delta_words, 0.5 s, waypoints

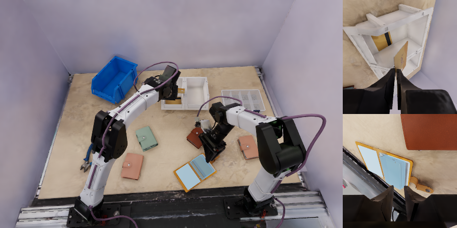R 157 819 295, -42 86 -30, 72 51 47, 21. L 9 741 594, 4 80 60, 7 -60 80, 3. Camera 864, -1 84 54, 100 1 0

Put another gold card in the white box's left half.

R right 0 open 1 L left 8 up 4 away 14 tipaway 2 ccw 2 close 3
